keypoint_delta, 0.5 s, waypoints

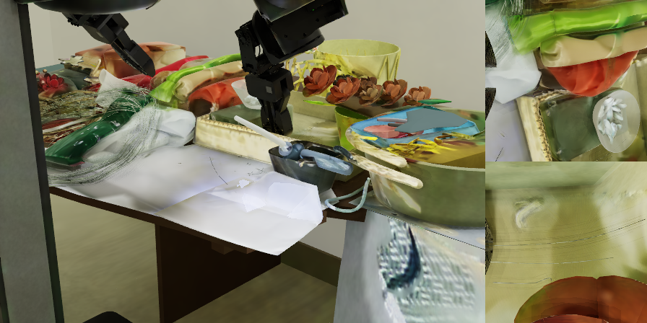R 77 475 1374, 18 96 20, 71 2 -71, 3. L -196 331 1401, 52 77 38, 60 0 -80, 17. Camera 500, 0 35 94, 100 0 0

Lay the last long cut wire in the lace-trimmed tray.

R504501499492500508513499489 L500500500497500503502500496
